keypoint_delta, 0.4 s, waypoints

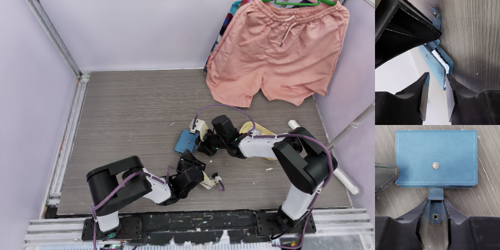R 40 885 398, -70 65 29, 38 0 93, 20. L -12 870 356, 31 48 82, -19 87 -45, 24. Camera 904, -1 87 49, 100 1 0

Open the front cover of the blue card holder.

R499499500507500513491500477 L492480517513500495495493505
